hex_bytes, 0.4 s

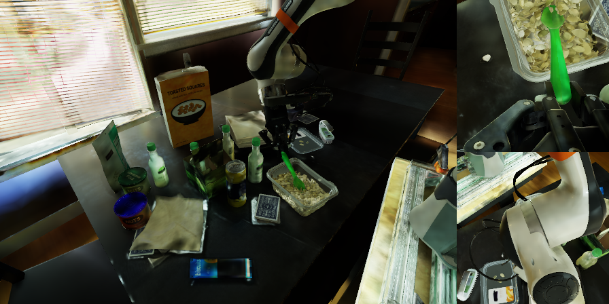R 159 460 593, 15 79 -59, -97 0 -25, 22. Camera 544, -3 60 80, 100 5 0

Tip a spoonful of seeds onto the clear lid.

8037F980480480E80877A
